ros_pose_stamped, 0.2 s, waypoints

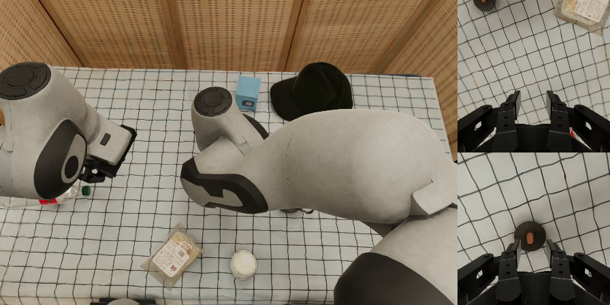R 419 26 85, -1 0 -100, -95 32 1, 34. L 362 256 224, 1 0 -100, -95 32 -1, 35. Camera 141 -14 870, 37 1 -93, 4 -100 0
right_pose: {position: {x: 0.4193, y: 0.0259, z: 0.0846}, orientation: {x: 0.584, y: -0.811, z: -0.004, w: 0.002}}
right_gripper: {position: 0.0338}
left_pose: {position: {x: 0.3621, y: 0.2556, z: 0.2239}, orientation: {x: -0.583, y: 0.812, z: -0.002, w: 0.004}}
left_gripper: {position: 0.0346}

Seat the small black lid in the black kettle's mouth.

right_pose: {position: {x: 0.4219, y: 0.0307, z: 0.0759}, orientation: {x: 0.584, y: -0.812, z: -0.001, w: 0.001}}
right_gripper: {position: 0.0337}
left_pose: {position: {x: 0.3598, y: 0.2555, z: 0.2237}, orientation: {x: -0.582, y: 0.813, z: -0.001, w: 0.002}}
left_gripper: {position: 0.0345}
